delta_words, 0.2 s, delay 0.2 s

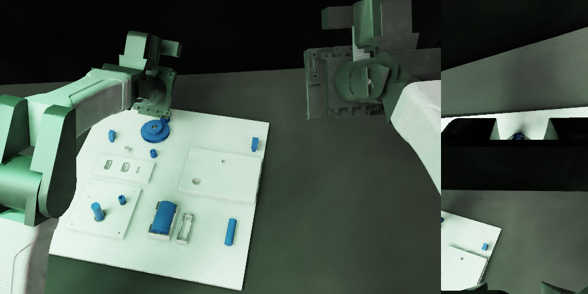R 181 502 478, -10 69 71, 99 2 13, 70. L -126 684 641, 18 73 66, 97 0 -26, 12. Camera 717, 0 78 63, 100 0 0

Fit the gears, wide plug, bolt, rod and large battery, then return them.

R right 0 tipaway 0 close 1 L up 25 tipaway 0 close 12
